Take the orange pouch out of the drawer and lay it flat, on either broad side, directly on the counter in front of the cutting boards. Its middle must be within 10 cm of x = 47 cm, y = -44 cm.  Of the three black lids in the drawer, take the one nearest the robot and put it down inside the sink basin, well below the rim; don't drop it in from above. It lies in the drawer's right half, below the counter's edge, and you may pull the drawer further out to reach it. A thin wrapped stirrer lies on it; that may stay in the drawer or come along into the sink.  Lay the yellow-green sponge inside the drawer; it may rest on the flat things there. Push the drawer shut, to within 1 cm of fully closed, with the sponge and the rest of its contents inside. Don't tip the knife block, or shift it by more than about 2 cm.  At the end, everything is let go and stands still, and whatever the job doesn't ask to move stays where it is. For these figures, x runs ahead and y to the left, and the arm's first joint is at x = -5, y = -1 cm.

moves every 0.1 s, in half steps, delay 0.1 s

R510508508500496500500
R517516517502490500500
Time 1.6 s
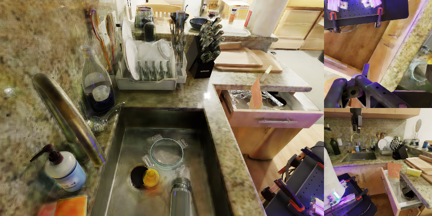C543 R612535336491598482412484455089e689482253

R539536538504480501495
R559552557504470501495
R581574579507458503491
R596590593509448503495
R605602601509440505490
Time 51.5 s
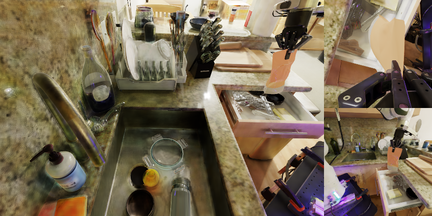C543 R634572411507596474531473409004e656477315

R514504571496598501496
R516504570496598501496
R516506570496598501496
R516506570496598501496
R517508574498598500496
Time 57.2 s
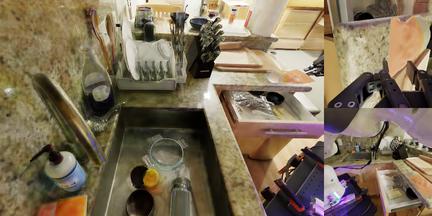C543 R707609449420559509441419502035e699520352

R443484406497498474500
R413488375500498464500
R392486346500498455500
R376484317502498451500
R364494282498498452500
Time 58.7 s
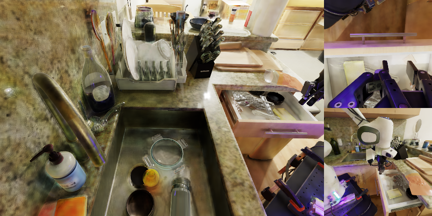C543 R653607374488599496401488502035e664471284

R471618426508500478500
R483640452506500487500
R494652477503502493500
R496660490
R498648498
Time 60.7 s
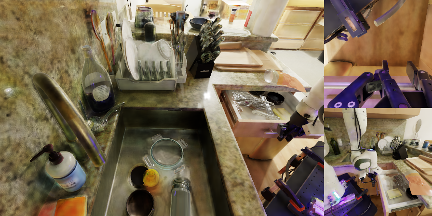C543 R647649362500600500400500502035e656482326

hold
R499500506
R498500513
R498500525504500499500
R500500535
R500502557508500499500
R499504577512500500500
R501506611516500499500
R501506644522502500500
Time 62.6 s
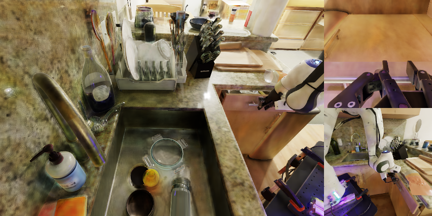C543 R647650418500595531400500503035e650496344

R501506589512498498500
R502504571510500498500
R502502557508500499500
R503502550506500499500
R502500546
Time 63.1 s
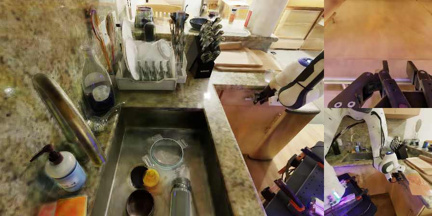C543 R647650429501593536400500502035e649501348

R504500544506500501500
R503500538
R504498532
R505498526
R504498524
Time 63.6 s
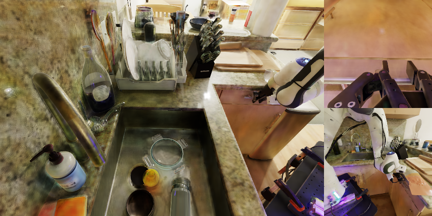C543 R647651433501593538400500502035e649503349

R504498522
R504498522
R504498522
R503496520
R503496520
R501494520
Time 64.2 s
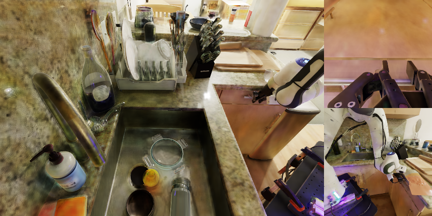C543 R647651433501593538400500503035e649503350

R501494520
R501492504
R502492487
R501488457
R501484425500500500500
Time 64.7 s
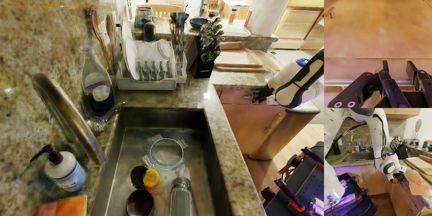C543 R647651433500592539400499503035e650503349

R500458394491498497518
R498432370481498497518
R497398367475498498534
R502378364469498497525
R502378372469498497528
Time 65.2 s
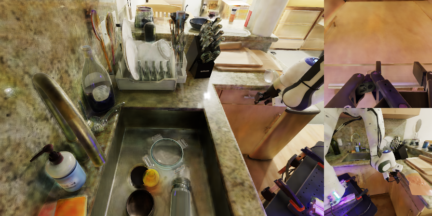C543 R647645422500593536400499504060e650496342

R503388380471496497519
R506414393475494496515
R508440405479494498506
R507466424483496497505
R505486438487498498500
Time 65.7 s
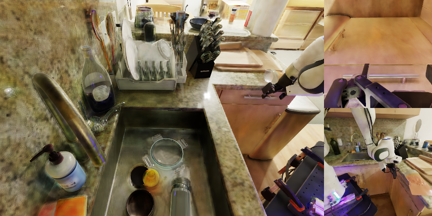C543 R646628411500597526400499503089e658481324

R505496448489498498500
R504502453489498498500
R505500457489496498500
R503500459491496497500
R502496467493498497500
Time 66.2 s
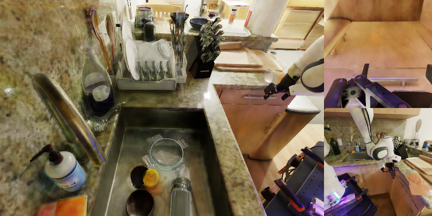C543 R647627408500597523400499503089e659479321

R502494475
R502494486
R499496496
hold
R497502505
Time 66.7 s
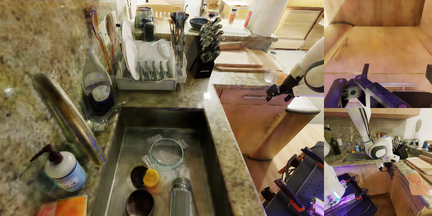C543 R647626404501598521400500503089e659478318

R499504504
R501504504
R503504504
R503504504
R501504504
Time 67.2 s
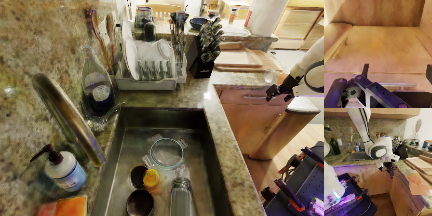C543 R647626404501598521400501501089e659477318

R499504504
R499504504
R499504504
R499504504
R499504504
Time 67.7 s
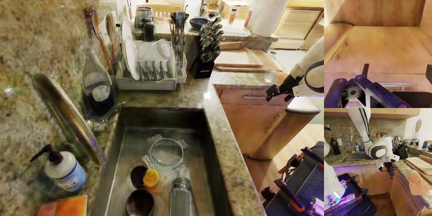C543 R647626403501598521400501502089e659477318

R499502504
R499502504
hold
hold
hold
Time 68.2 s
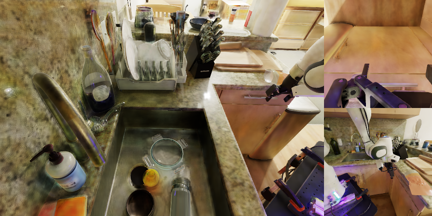C543 R647627404501598520400501503089e659478319

hold
hold
hold
hold
hold
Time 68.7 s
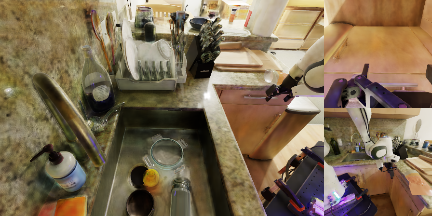C543 R647627404501598520400501502089e659478319

hold
hold
hold
hold
hold
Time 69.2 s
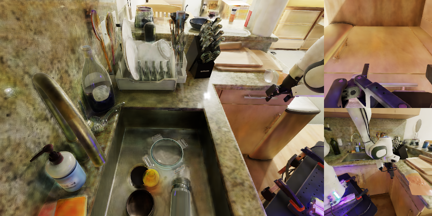C543 R647627404501598520400501502089e659478319

hold
hold
hold
hold
hold
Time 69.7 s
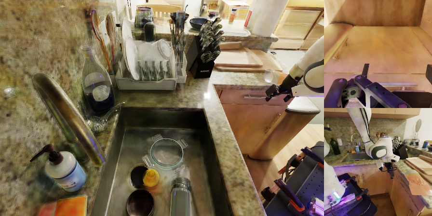C543 R647627404501598520400501502089e659478319

done
